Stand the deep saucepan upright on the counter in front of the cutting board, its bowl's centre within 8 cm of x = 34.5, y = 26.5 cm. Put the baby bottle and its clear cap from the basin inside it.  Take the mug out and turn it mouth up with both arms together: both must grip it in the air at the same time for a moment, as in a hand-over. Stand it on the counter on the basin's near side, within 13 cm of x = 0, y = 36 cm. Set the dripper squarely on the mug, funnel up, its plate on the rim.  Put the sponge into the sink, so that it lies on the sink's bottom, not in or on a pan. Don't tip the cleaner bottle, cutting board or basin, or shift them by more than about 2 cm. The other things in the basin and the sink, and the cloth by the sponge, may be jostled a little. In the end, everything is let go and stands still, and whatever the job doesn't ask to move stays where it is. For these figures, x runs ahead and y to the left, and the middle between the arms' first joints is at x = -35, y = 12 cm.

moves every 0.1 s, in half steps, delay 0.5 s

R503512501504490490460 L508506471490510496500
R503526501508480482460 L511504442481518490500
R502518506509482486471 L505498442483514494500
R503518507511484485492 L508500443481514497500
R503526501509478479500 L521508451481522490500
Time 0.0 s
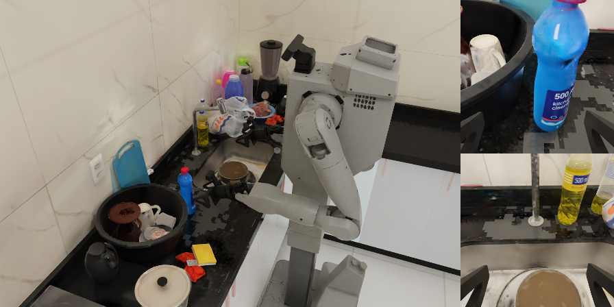C534 R509789712414535538540499592089e655781647 L464792599414536537538498592089e612781542

R499520498507482484500 L515504455483514494500
R501518508509482486500 L506502439479512496500
R502524506510480481500 L515508447481520490500
R502522499507484484500 L512506454484516493500
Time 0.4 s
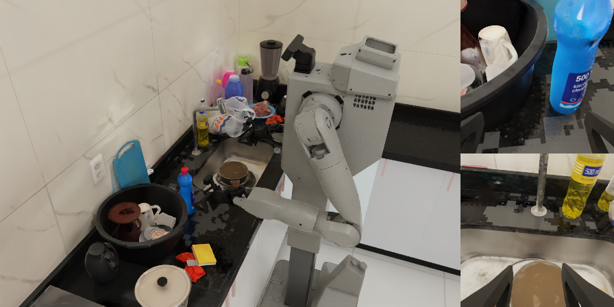C534 R511794714415543531529491595044e657781657 L465794590421545541548504587089e610779530

R503518507511482485500 L505506442479516496500
R503524501512476480500 L515514445478522489500
R503520501509482484500 L512510454484516491500
R502518510510484483500 L505508442479516496500
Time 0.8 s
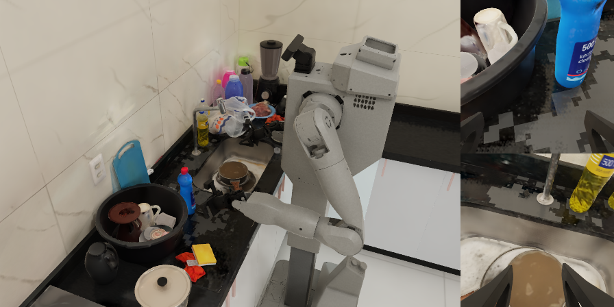C534 R511799713418553520514484598045e659779669 L470797581431556546560509579089e607774516

R501526504511478478500 L514516443478522489500
R499518496505482485500 L512512459484516491500
R501514513509484486500 L500510446481514495500
R502522506512478480500 L511520446478522489500
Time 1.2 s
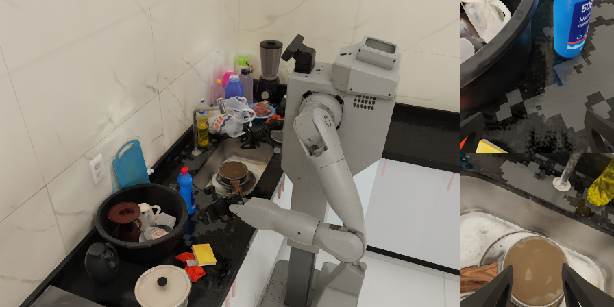C534 R512803714422562513498477597045e660777683 L470799568438566544568517571089e603766500

R502518495507482484500 L510514461484518491500
R501512513509484486500 L497510449481516497500
R501516508512478480500 L506518446479522491500e474460461
R501514497507482484500 L509514464484518493500e485476478
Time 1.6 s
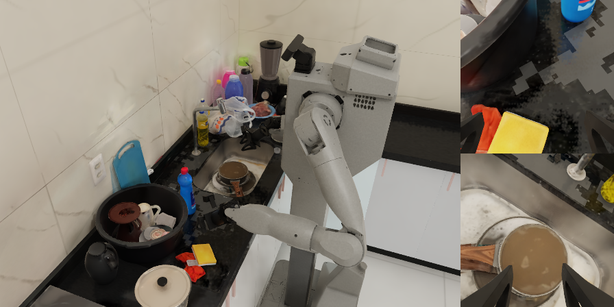C534 R513807715429569509486472595045e659773697 L473802560448574542576519562089e597757487

R500506515512486487500 L497510456483514496500
R499512507510482483500 L506514455482518492500
R500514496505482485500 L508512460484518493500
R498508512511482485500 L496502478491508499500e499504503
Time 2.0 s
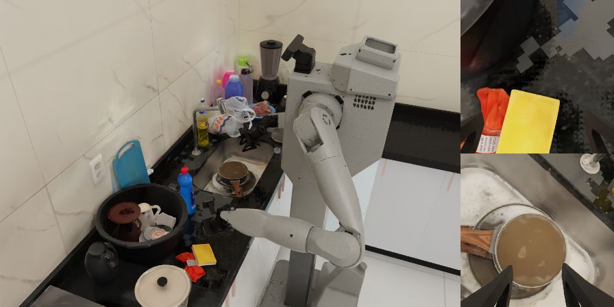C534 R514812712439579501467473590045e656769708 L476807550461584539586519547089e592749478

R499514509513478480500 Le515528522
R501518502511472474500e448468564 L500498511
R495512515515474477500e445470556 L490488508
R491510516515476479500 L487486505
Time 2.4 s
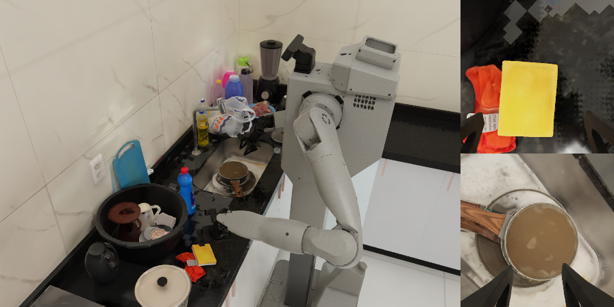C534 R514815712447585499454473584045e650763721 L476810540468589532591520536089e589744474

R494510511515474477500 L489488504e508526520
R494502511509484486500 L493492505e514530525
R493502514508486488500 L494494507
R497508508509482486500e464496512
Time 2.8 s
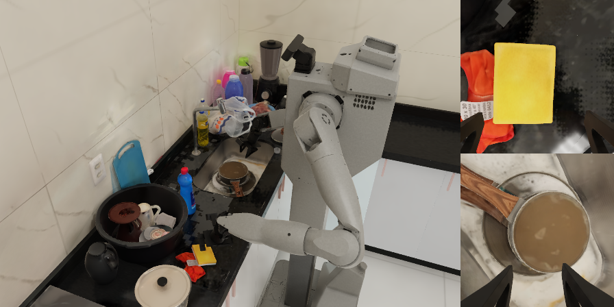C534 R516819713463593498435476572045e642758732 L479813539471591531592518536089e591745475

R500510504509482484500e466500507
R494508502507484486500 Le516526524
R493510499507482484500 Le518532529
R493510499507482484500
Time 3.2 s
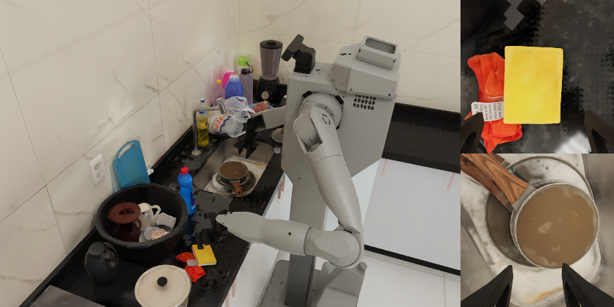C534 R515821713475597501424480562045e633754739 L477811539469590531591519536089e591747477

R488500503504490494500
R490496502e495508493
Re503508492
R506508489
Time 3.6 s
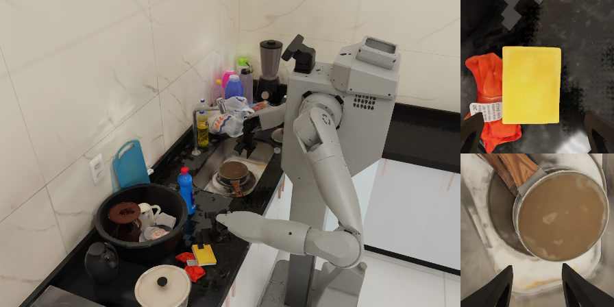C534 R517824714488599504414488550045e627753741 L477811539469590531592519535089e592749478

R507508486
R505506491
R503502497
hold
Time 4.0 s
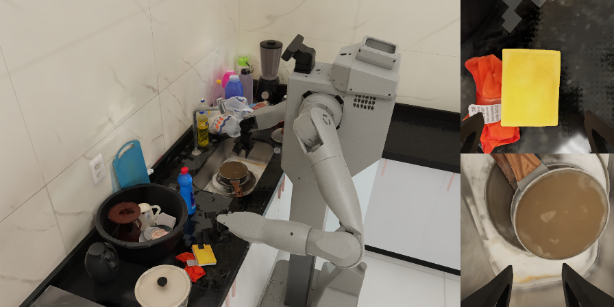C534 R514823717489599507413487547045e623753742 L477811540470590531592519535089e593751480

hold
hold
hold
R507528495 L494514507496500501500
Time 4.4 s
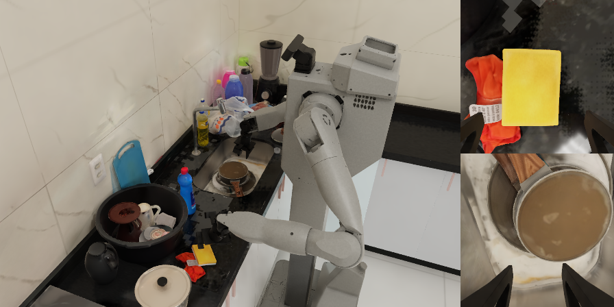C534 R516824715490599506412488546045e623753741 L477811540470590531592519535089e593751480

R514558492 L486530514491498504500
R521570487 L483532517491498504500
R526576483e519538460 L483530511493498503500e487526520
R518572486e517540457 L477526507493498505500e487528522
R516570487 L480528510494496502500
R515566488 L490532513
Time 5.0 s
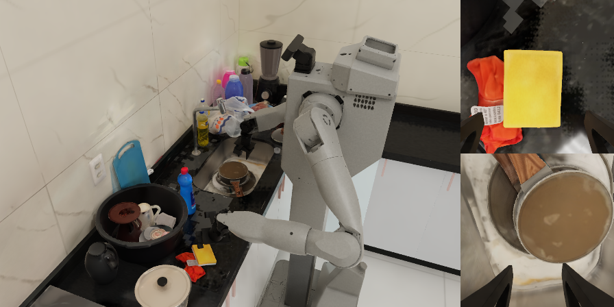C534 R516828715489599506412487546045e624755739 L476813542468590529592521534089e592753481

R506554498 L487526505496498501500
R501544502 L486522503
R500526500e504520477 L490514502
R498520501e503520475 L494514502
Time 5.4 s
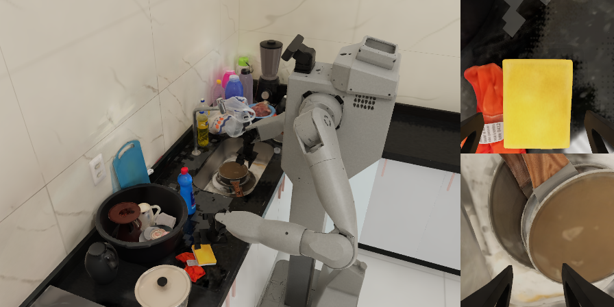C534 R520843712490599505412489546045e627761733 L473819544466591524591525533089e589757484

R499524498 L496514501e502514516
R499524498 L496514501e503516518
R500518500 L498512505
R497514503 L499512503
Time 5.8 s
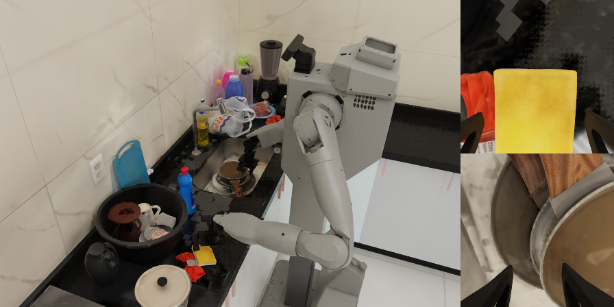C534 R521852712490599506412489546045e627765729 L471824546466591523591526534089e587759486

R497514503 L499510503
R497516503 L496510501
R497514503e500512483 L496510501
R496508501501500502460e503510486 L498506501498500501460
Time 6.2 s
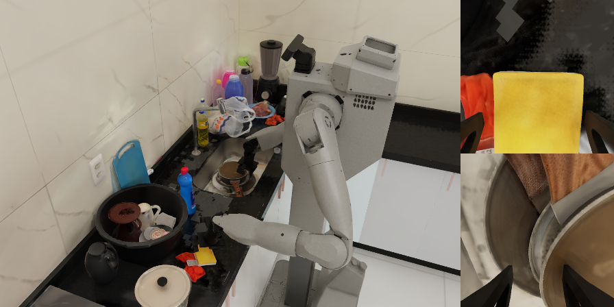C534 R521856711491599505412490546045e627767726 L470826546465591522590526534089e587761489

R501504497500502500460 L500502500498500501460
R502500499502500499471 L502502499500500500460
R501500502502500499492 L501502497500500500460
R503502497 L501502497500500500460
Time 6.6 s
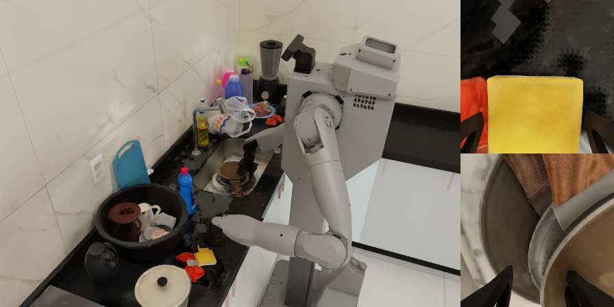C534 R520858712491599505412489546045e627769724 L470827546466591522590526534089e586762489

R503502497 L502502499500500500460
R503502497
R503502497
R503502497
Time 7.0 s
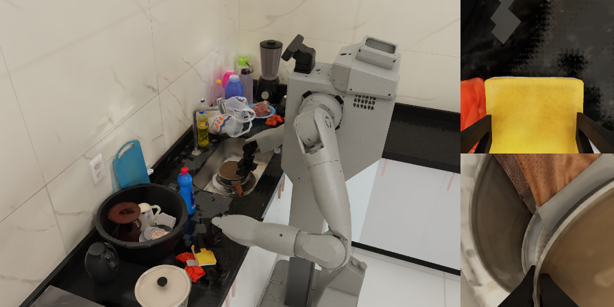C534 R519858713490599507413488547003e627770723 L470828546465591522590526534068e586762489

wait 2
L506466530501504502490
L512430562504508505490
L516438578504510505490
L514464572501508504490
L514484568501506502490
L501482545e495522526
L500482549501502504490e495528532
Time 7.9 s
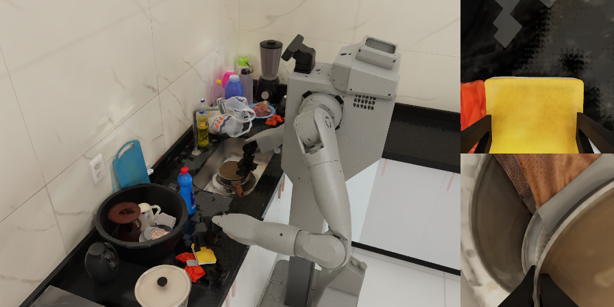C534 R519858713490599507412488547003e627769723 L470822552464590524591528532068e586763490

L504488563501502504490
L511490577503506501490
L503486551
L497486546501502504490e496528538
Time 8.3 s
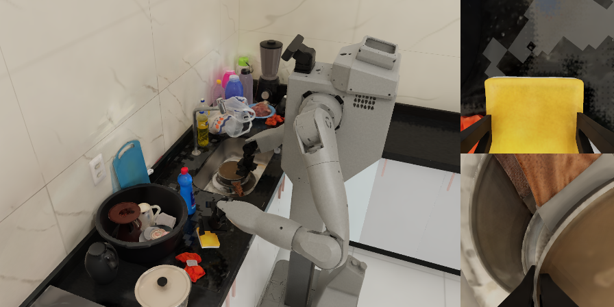C534 R519858713490599507412488547003e627769723 L474817565464590527592529527068e584764491

L501488558500504504490e498536548
L513490581504504500490
L508490559
L498488548501502504490
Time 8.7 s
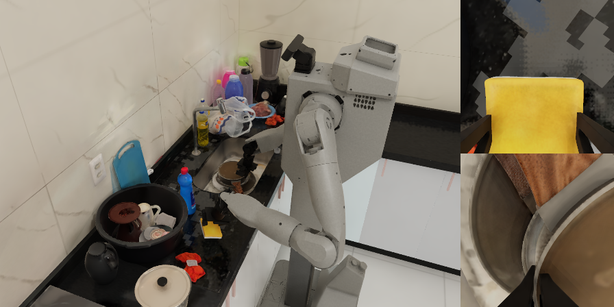C534 R519858713490599507412488547003e627769723 L477816577465589529593528524068e582769497

L496488555500504504490e495530552
L509490576501508502490e499538567
L506490558
L503492557504502500490
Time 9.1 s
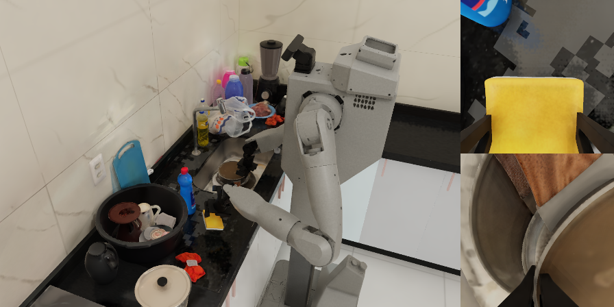C534 R519858713490599507412488547003e627769723 L480815589466589531593528522068e582774504

L497494557501504504490e500528558
L499492574501506504490e504534576
L507496560
L504496559504504499490
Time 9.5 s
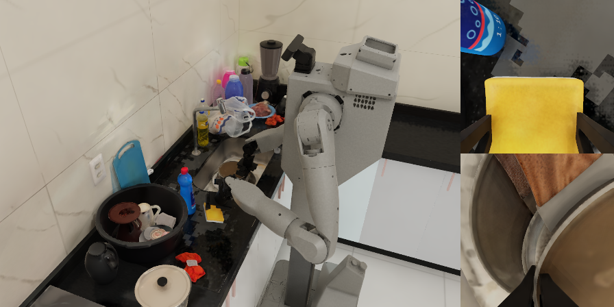C534 R519858713490599507412488547003e627769723 L481814601465588532593531518068e581779513

L495498558501504502490e503522568
L494496571501506504490e508526590
L504496563e520522582
L507500566502504495490
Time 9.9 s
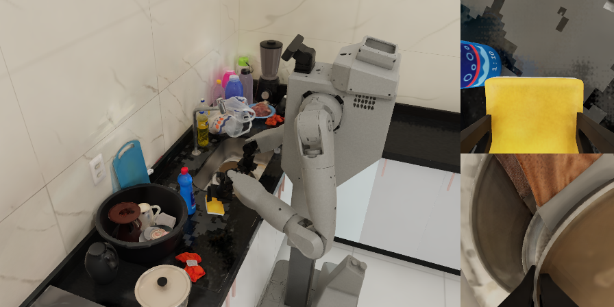C534 R519858713490599507412488547003e627769723 L482813613465587534594532516068e581783523

L498504565497504493490
L488502574497506493490e474516586
L488494550e502512585
L494500561501502493490e503510589
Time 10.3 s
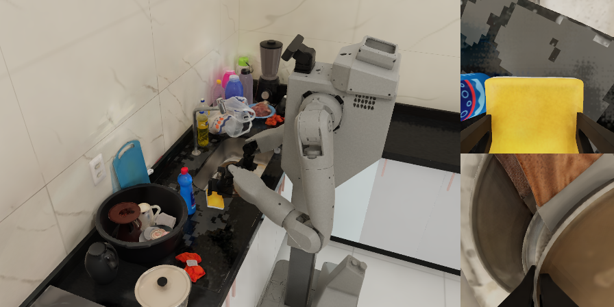C534 R519858713490599507412488547003e627769723 L482813624465587535594533512068e580787534

L499510574500506489490
L491508579498506490490
L488500550498504494490e489502569
L482502548499504496490e493498574
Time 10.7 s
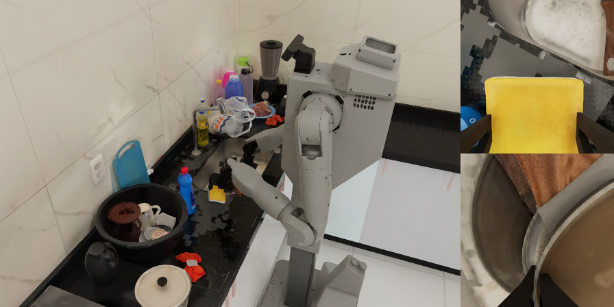C534 R519858713490599507412488547003e627769723 L481815633469589533595530508068e577789547

L488510567499504492490
L499518584497508488490
L487502553499504496490
L484510545498504494490
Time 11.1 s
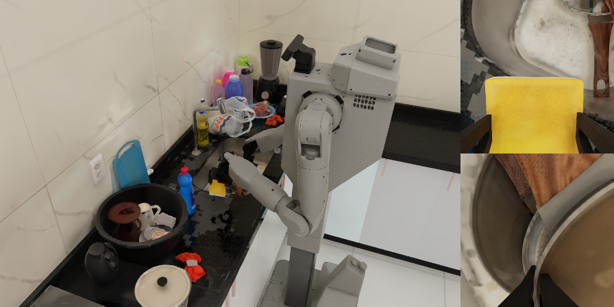C534 R519858713490599507412488547003e627769723 L481817646477592533597523503068e575790561

L487526553496506491490
L486538562495508487490
L491516549499506492490
L493524542500504496490
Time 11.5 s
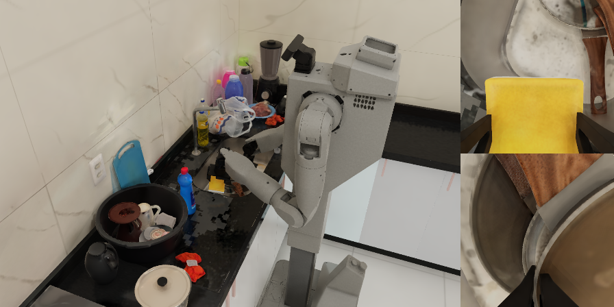C534 R520858713490599507412488547003e627769723 L480820658483593532598518499068e571790572

L491544538500502494490
L494562539496504491490
L496538527498502494490e470494510
L493536520499502498490e472496500
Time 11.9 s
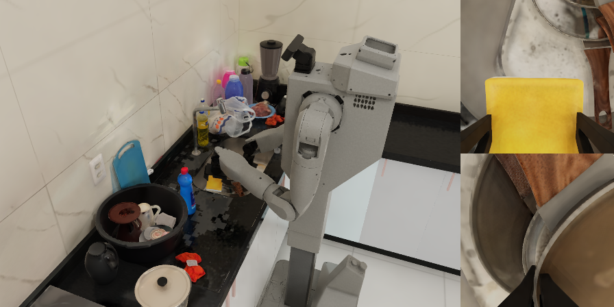C534 R520858713490599507412488547003e627769723 L478827667491595530599511495068e565788580

L488552509499502498490
L486572501497500497490
L500548504
L501544508500502496490e478496498
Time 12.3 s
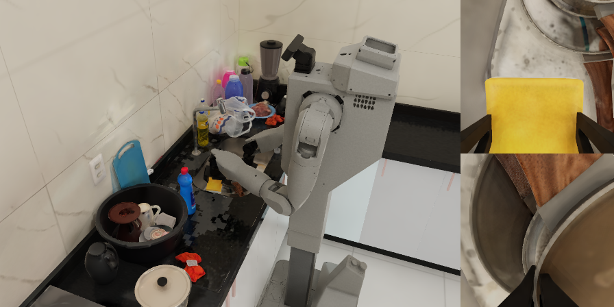C534 R520858713490599507412488547003e627769723 L479837674496596529599507492068e561787585

L496550512500502496490e470496499
L493562503
L488548492
L497538499499500496490
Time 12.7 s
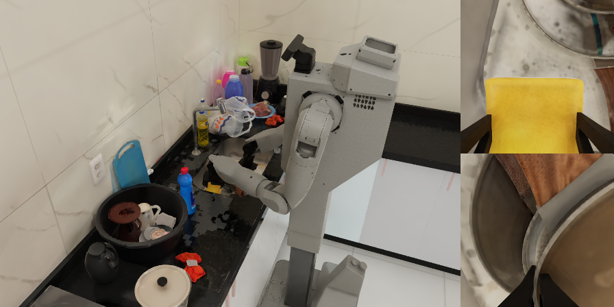C534 R520858713490599507412488547003e627769723 L477849673497596527600505492068e558786587

L498534505e471494498
L496526510501502497490e468494495
L491522499
L484520491
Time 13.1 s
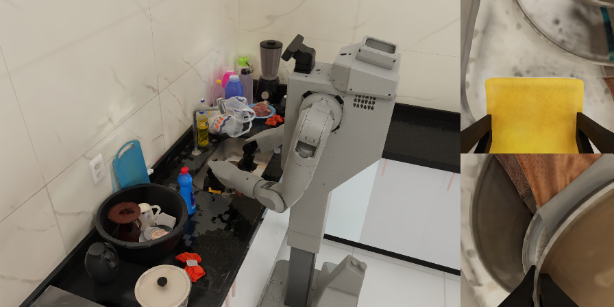C534 R520858713490599507412488547003e627769723 L477860674499596527600504491068e554785588

L490516497
L496512501e479496496
L497510503e476496493
L491510499497502499490
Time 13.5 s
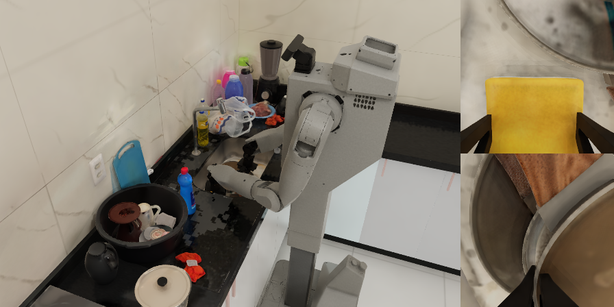C534 R520858713490599507412488547003e627769723 L478866677502596528599501490068e551785588

L484512493
L488506498
L494500500
L496496501e491500493
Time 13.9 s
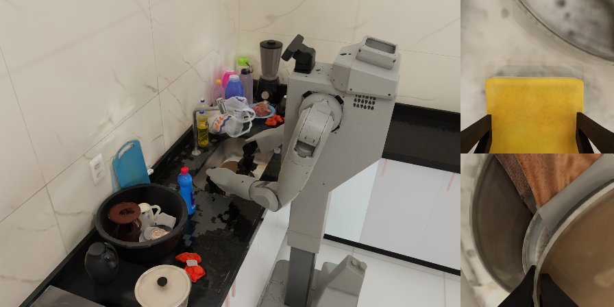C534 R520858713490599507412488547003e627769723 L479869677503596528599500489068e549784588

L496496501
L493496499
L490496497
L496496500
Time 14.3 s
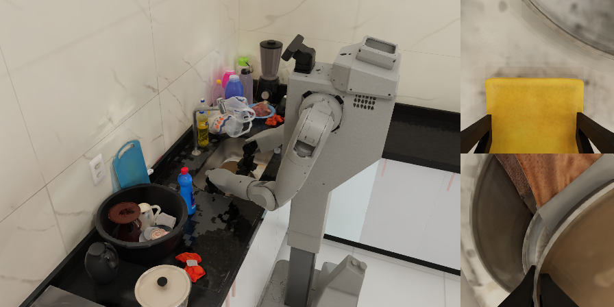C534 R520858713490599507412488547003e627769723 L477871676503596526599500489068e547784588

hold
hold
hold
hold
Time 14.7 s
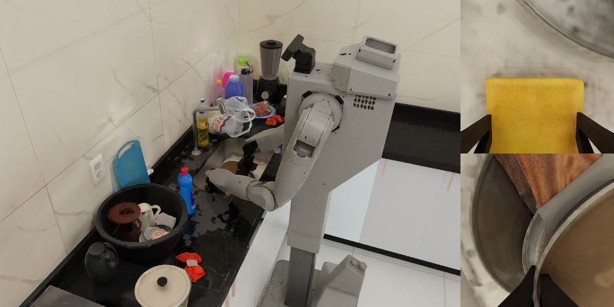C534 R520858713490599507412488547003e627769723 L477871676503596527599500489068e546784587

hold
hold
L501502502500500500523
L500500500500500500523
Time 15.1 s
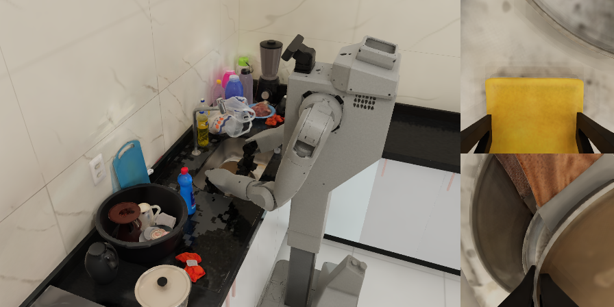C534 R520858713490599507412488547003e627769723 L476871676502596526599500489068e546784587

L501498502500500500519
hold
hold
hold
hold
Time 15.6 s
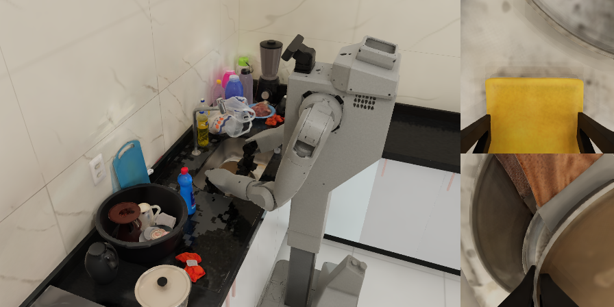C534 R520858713490599507412488547003e627769723 L476871676503596527599500489086e546784587

L497472499500502500500
L494442496498506501500
L487432494499506503500
L485436489497506503500
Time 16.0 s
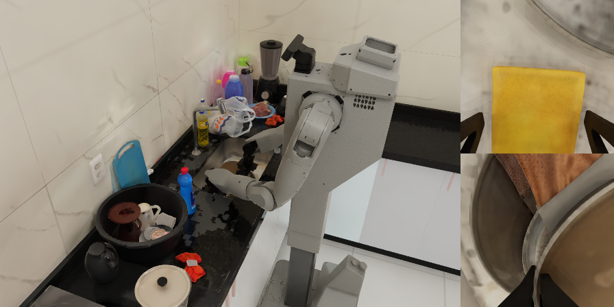C534 R520858713490599507412488547003e627769723 L476871676503596526599500489089e546784587

L485432489496506501500
L486436491499506503500
L476430493500506504500
Re504506490 L474430489497506503500
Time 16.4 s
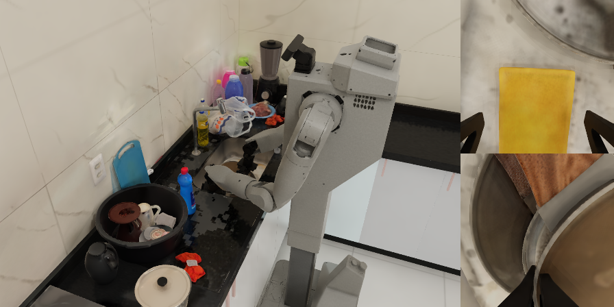C534 R520858713490599507412488547003e627769723 L476861676503596526599500486089e545784584

Re504508488 L474436489497506503500
R499454498 L462426485497506503500
R497408499 L454416482496508501500
R488382498 L439410477497510503500e446478489
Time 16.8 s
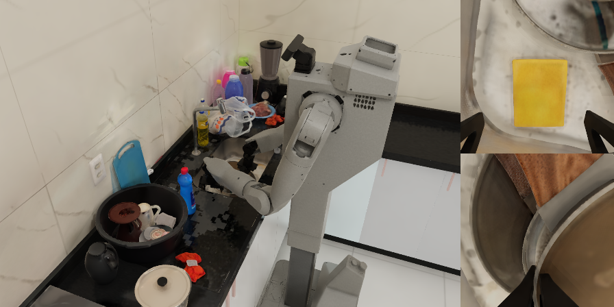C534 R520858713490599507412488547003e627770723 L474849674504597524598500482089e541784579

R468370513504498509498 L429410474496510506500e440474489
R442370510507490512498e478480530 L429416474496512506500
R424374498507480512498e458488523 L429420472495512504500
R412384484508474514498 L426422471497510503500
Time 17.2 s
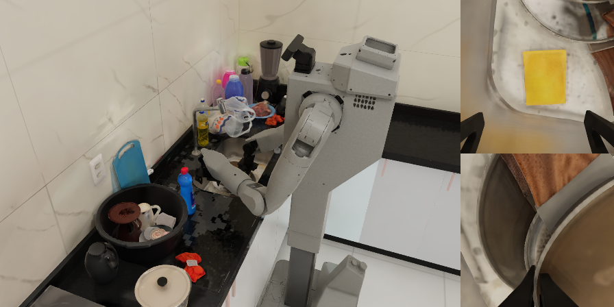C534 R523854709495600504412493547003e628769724 L470835672506598521597499476089e533782576

R409386467505474513498 L424424470497510503500
R402392466505476513498 L426428465497512503500e422450471
R392396467504476516498 L424428459495510504500e419442463
R395414473504478516498 L424438449494508507500
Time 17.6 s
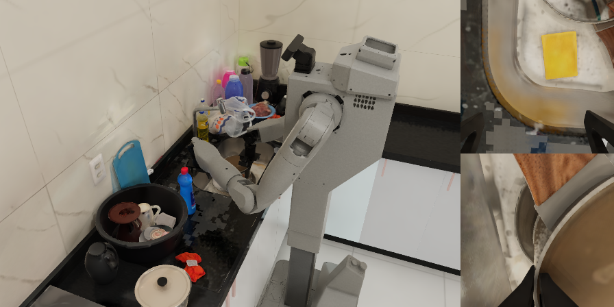C534 R521834706497600503408496539003e626764730 L457819667506598518595500469089e521776573

R402428476503480514498 L431448450496508506500
R415442480504484511498e420482510 L453462458496508501500e451458464
R415450480503482512498e419476513 L459468456496508500500e452454455
R406448481503478514498 L451464446497508503500
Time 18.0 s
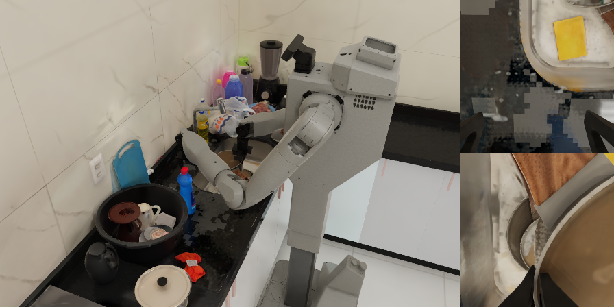C534 R510819694497600500402497520003e613764731 L445805662507599515592500460089e508768570

R402446487504480516498 L442462441498504505500
R403452478501482514498 L456472442496504501500e466460451
R409462472500480511498e419476496 L467480444497506499500e466456447
R410466469502478510498e415470497 L459476439497506503500
